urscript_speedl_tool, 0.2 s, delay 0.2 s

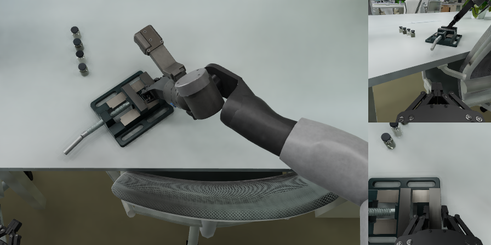R -72 821 428, -39 78 49, 78 0 62, 21. L -341 831 117, 48 6 88, 88 0 -48, 0. Camera 867, 0 93 38, 100 0 0

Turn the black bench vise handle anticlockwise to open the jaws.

speedl(in_tool([0.032, -0.129, 0.025, 0.26, 0.03, -0.33]), a=5) # right
rq_move(205) # right
speedl(in_tool([0.000, 0.000, 0.000, 0.00, 0.00, 0.00]), a=5) # left
rq_move(255) # left
